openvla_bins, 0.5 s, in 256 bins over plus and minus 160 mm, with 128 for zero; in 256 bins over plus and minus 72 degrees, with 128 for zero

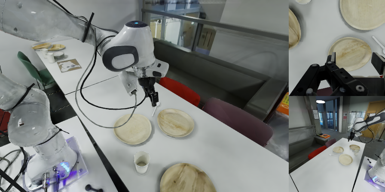R 31 21 661, 16 71 69, -40 -59 70, 67. Camera 747, 2 -78 -62

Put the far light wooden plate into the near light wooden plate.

200 196 170 157 117 145 73
